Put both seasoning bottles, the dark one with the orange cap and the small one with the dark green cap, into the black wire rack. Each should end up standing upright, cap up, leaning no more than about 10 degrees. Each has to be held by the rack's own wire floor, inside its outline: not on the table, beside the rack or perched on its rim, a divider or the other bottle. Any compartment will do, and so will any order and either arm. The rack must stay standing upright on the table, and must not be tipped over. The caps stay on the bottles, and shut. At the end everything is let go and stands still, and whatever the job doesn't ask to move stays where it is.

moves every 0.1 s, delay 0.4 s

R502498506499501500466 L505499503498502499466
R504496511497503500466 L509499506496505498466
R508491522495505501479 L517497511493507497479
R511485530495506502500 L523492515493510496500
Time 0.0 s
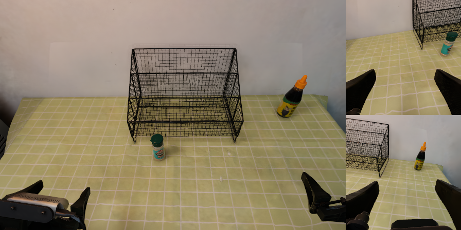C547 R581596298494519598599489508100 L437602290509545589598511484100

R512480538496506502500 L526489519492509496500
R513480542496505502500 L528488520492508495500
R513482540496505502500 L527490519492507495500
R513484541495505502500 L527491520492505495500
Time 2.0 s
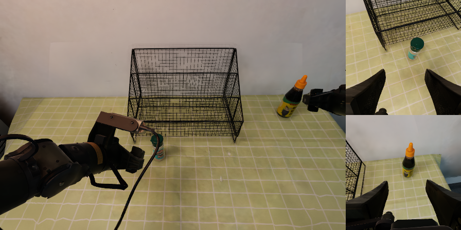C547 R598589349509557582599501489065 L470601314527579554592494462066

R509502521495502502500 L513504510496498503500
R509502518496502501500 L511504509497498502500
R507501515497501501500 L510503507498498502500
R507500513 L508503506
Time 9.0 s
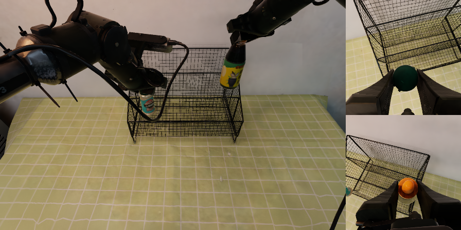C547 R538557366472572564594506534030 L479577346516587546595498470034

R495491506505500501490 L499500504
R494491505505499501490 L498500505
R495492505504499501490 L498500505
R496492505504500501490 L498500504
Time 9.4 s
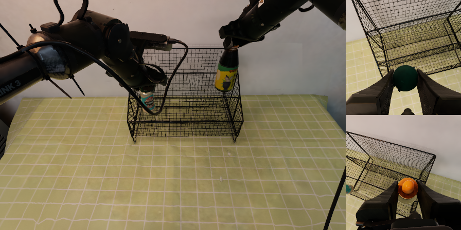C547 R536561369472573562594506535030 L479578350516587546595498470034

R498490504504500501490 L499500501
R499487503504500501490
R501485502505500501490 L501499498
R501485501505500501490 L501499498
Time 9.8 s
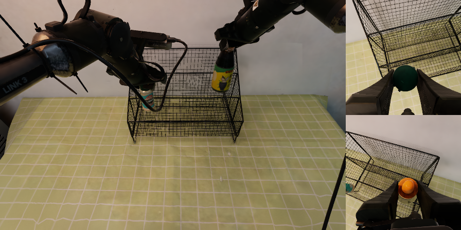C547 R533563370471573562593506536030 L479578352515587546596499471034

R501486501504500501490 L501499498
R502486500504500501490
R502487500504500501490
R502489500503500500490
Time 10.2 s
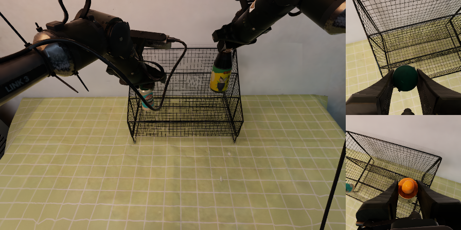C547 R533563371471573562593506536030 L479578352515587546596499471034

R502491500
R501495500
R502498499
hold
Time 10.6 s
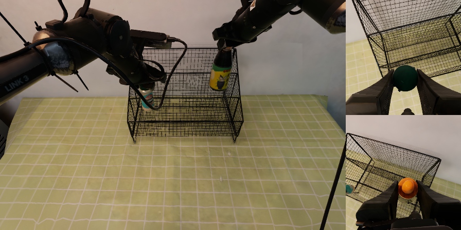C547 R532562371470571564593506536030 L479578352516588546595499470034

hold
hold
R500502500
hold
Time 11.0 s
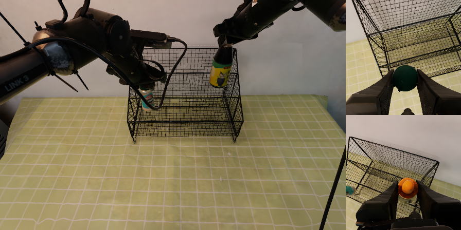C547 R532560371470570565593506537030 L479578352516588546595499470034

hold
hold
hold
hold
hold
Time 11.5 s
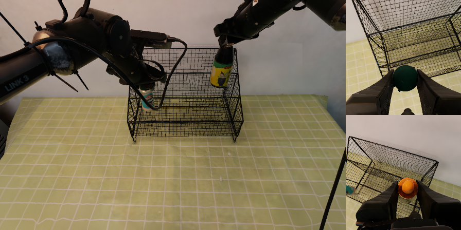C547 R533559371470570565593505537030 L479578352516588546595499470034

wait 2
R500508503 L500506501
R500514505 L500512502
R500527505 L500520502
R500538504 L500528502
R501542503 L500532502
R502538502 L500533502
R502534502503501501490 L500532503
R502531502503501502490 L500531503
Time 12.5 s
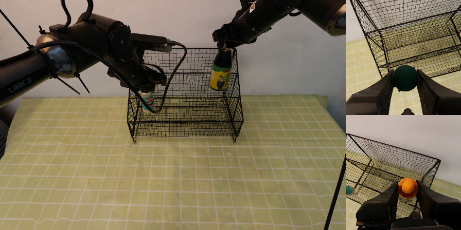C547 R532565371471571564593505537030 L479581352515588545595499470034

R502529502503501502490 L500529502
R501528502503501502490 L500528502
R502524502502501502490 L499524502
R502521502 L499522502
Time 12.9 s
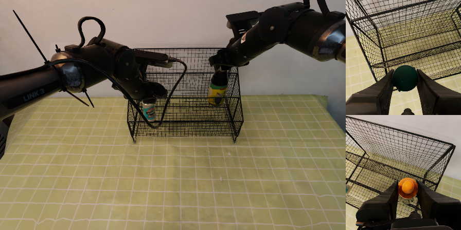C547 R533580371471572563593505537030 L479592352516588544595499469034

R502517502 L499517502
R502516502 L499515501
R502513502 L499510501
R502510502 L499507501
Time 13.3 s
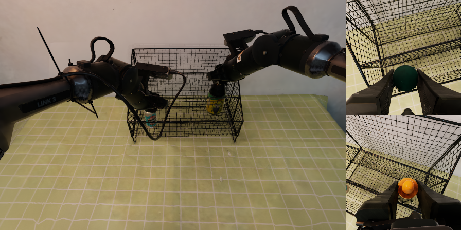C547 R533590371471571564593505537030 L479600352516588544595498470034

R503507501501501500521 L499505500501500500522
R503505501501501500521 L498504500501500500522
R502505500500501500513 L498503500501500500515
R503510497 L498503499
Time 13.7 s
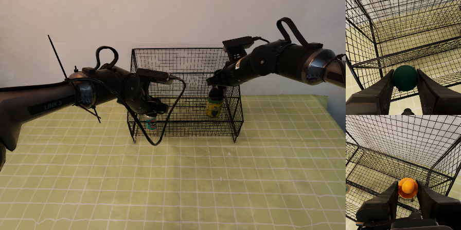C547 R533594371470570564593505537030 L479604352516588545595498470034

R503512496496501500500 L499503499
R503511496497501499500 L499504499
R503510497497501499500 L499503499
R505499491 L497491494
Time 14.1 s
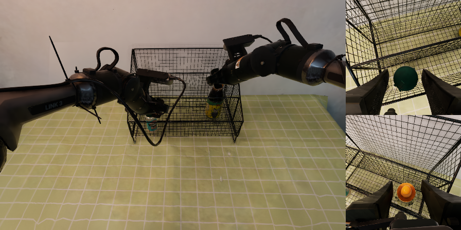C547 R532592373470568567593504537049 L479604353516588545595498470055

R506487486 L497480490
R510472477 L495463482
R512460471 L493453476
R513451466 L493443472
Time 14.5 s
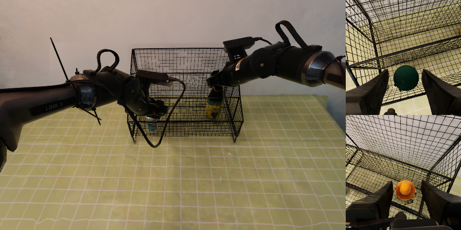C547 R533593372470569566593505537049 L479605352516588545595498469055

R514448463 L494437470
R509465474 L496455479
R504481486 L498475487
R500493496 L500492494
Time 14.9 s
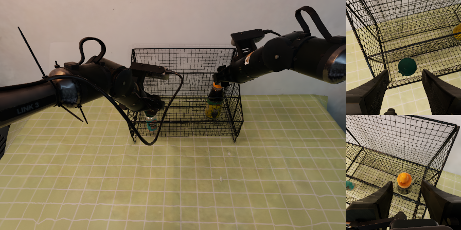C547 R536584365471569566593505536049 L477594348516587546595498470055

R499497498 L501496496
R498497499 L502496497
R498497499 L502496497
R498497499 L502496498
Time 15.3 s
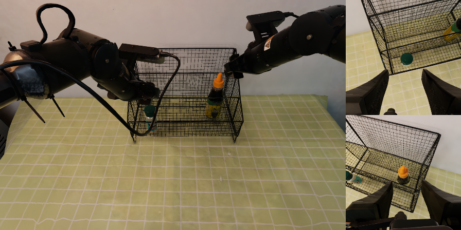C547 R539574358472570566593504536049 L475582342515587547596499471055

R499497500 L502496499
R499498500 L501497499
hold
hold
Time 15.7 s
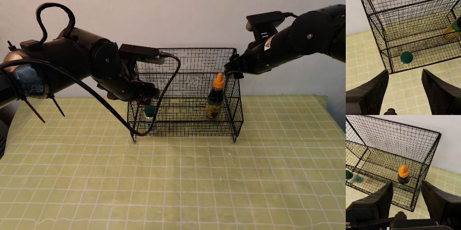C547 R539574357471570566593505536049 L475581342515588546596499471055

hold
hold
hold
hold
